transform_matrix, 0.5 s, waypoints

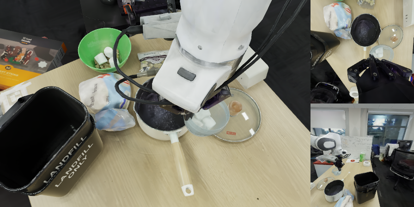R 677 -108 198, 2 -2 -100, 9 100 -2, 3. Camera 848 -225 632, -43 12 -89, 27 96 0
matrix: -0.995 0.095 0.020 0.677 0.094 0.995 -0.023 -0.108 -0.022 -0.021 -1.000 0.198; gripper: 0.003

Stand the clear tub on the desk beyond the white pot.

matrix: -0.997 0.079 -0.002 0.748 0.079 0.997 -0.001 -0.085 0.002 -0.001 -1.000 0.180; gripper: 0.000
